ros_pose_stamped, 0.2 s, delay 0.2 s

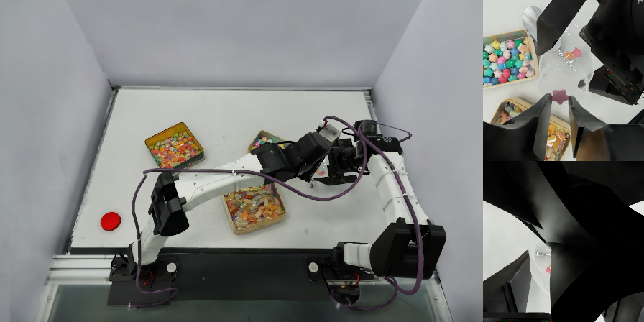R 274 -233 173, 35 31 -88, 90 14 41, 73. L 247 -192 217, 56 -53 -64, -69 -72 0, 19. Camera -175 10 943, 52 -1 -86, 0 -100 1
right_pose: {position: {x: 0.2743, y: -0.2333, z: 0.1730}, orientation: {x: 0.612, y: 0.753, z: 0.237, w: 0.039}}
right_gripper: {position: 0.0727}
left_pose: {position: {x: 0.2470, y: -0.1916, z: 0.2171}, orientation: {x: 0.840, y: -0.336, z: 0.394, w: 0.160}}
left_gripper: {position: 0.0185}

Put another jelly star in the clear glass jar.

right_pose: {position: {x: 0.2742, y: -0.2334, z: 0.1730}, orientation: {x: 0.612, y: 0.753, z: 0.237, w: 0.040}}
right_gripper: {position: 0.0317}
left_pose: {position: {x: 0.2543, y: -0.2050, z: 0.2167}, orientation: {x: 0.835, y: -0.332, z: 0.405, w: 0.168}}
left_gripper: {position: 0.0165}
